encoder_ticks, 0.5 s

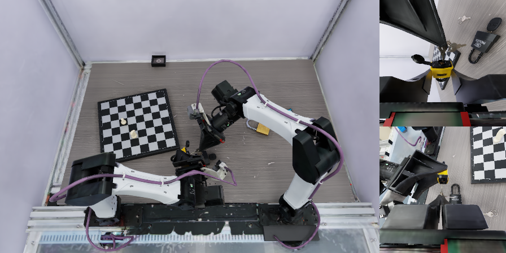R joints 35 99 76 -54 -58 -52, 198 -8 162, -39 76 -52, 91 24 -33, 3. L joints -88 94 53 -36 -71 -5, 171 55 140, 95 -3 -32, -31 -32 -90, 46. Camera -172 12 953, 49 2 -87, 0 -100 -3
2444,3173,2915,1435,1392,1461,3,1047,3117,2647,1641,1236,1988,46

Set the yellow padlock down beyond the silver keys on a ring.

2446,3168,2915,1444,1401,1463,0,1047,3117,2647,1641,1236,1988,0
